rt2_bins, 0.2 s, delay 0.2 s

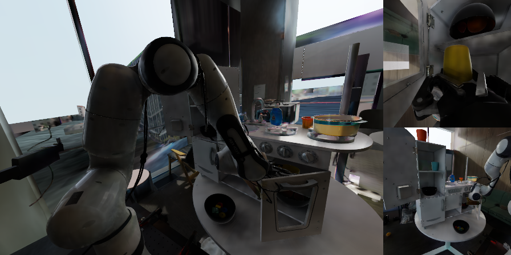R 580 -375 299, 64 -71 -29, 74 68 -4, 80. Camera -75 -370 681, 75 61 -24, 60 -79 -11

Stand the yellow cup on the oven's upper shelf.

0 134 125 127 128 126 130 139
